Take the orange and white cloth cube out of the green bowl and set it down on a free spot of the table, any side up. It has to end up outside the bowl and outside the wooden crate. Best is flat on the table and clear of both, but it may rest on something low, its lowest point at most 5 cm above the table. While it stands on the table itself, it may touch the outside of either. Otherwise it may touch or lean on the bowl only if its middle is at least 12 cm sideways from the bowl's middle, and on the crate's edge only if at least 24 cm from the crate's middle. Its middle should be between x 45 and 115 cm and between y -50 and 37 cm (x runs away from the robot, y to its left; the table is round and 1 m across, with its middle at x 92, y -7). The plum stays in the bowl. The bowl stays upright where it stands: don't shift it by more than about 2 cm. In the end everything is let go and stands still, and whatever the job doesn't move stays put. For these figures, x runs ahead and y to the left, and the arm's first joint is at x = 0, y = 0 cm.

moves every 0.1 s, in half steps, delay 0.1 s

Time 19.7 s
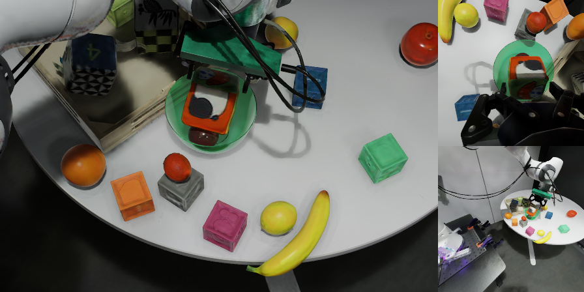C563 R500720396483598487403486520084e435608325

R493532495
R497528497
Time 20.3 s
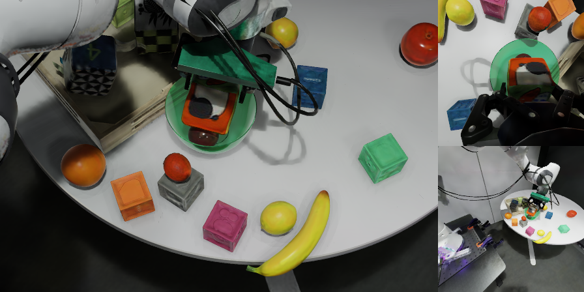C563 R499727395483598486403486520084e436609326

R497514497
R496510499
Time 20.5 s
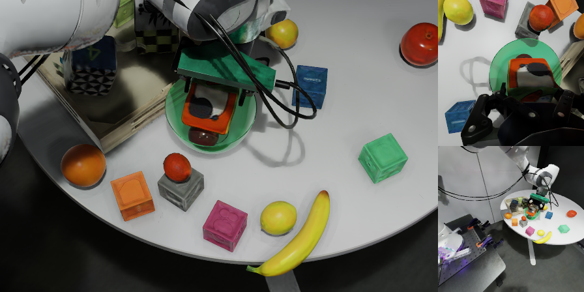C563 R499728395483598486403486520084e436610326

R498506499500500500460
R500502500500500500460
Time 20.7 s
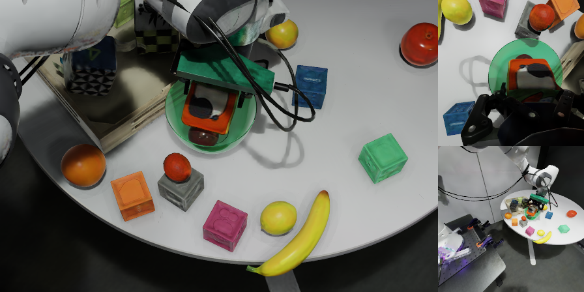C563 R498729395483598486403486520082e436610326

R500500500500500500460
R500500500500500500460
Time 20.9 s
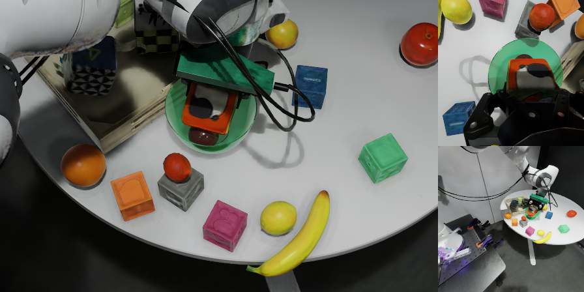C563 R498729395483598486403486520074e436610326

R500502500500500500460
R500502500500500500460
